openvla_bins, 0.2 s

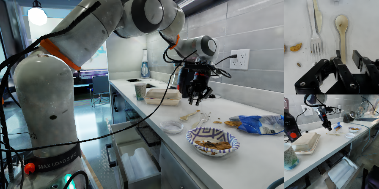R 263 43 750, -32 94 -13, -69 -14 71, 28. Camera 290, -4 -97 -24

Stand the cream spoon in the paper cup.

128 129 128 128 128 128 85
